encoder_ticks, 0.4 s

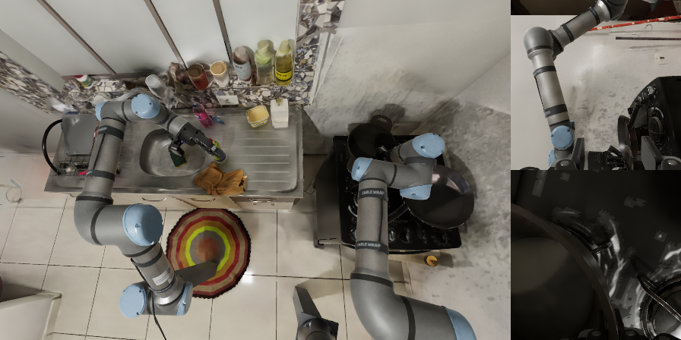R joints -90 -124 -70 -70 96 58, 745 -468 137, 10 10 -99, -84 -53 -13, 8. L joints -75 -128 -55 -163 35 -101, 597 151 316, -34 -93 -13, 4 12 -99, 50. Camera 349 -131 1118, 26 16 -95, 24 -97 -10
1025,635,1254,1246,3137,2703,8,1189,589,1422,189,2449,893,50

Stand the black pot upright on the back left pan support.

1020,633,1255,1248,3139,2701,0,1189,589,1422,189,2449,893,50
